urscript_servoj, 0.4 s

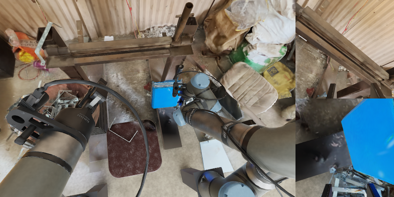R joints -71 -114 -125 -26 91 -54, 511 -286 393, 9 6 -99, 96 -28 7, 46. L joints -95 -55 -122 -36 80 -44, 406 111 916, 83 -25 -50, 18 -73 66, 46. Camera 228 23 1286, 33 -11 -94, -16 -99 6
servoj([-1.2311, -1.9857, -2.1848, -0.4610, 1.5823, -0.9496]) # right
rq_move(122) # right
servoj([-1.6652, -0.9616, -2.1211, -0.6207, 1.3962, -0.7689]) # left
rq_move(121) # left

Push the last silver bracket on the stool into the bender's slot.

servoj([-0.9288, -1.9007, -2.0905, -0.6741, 1.5883, -0.5087]) # right
rq_move(121) # right
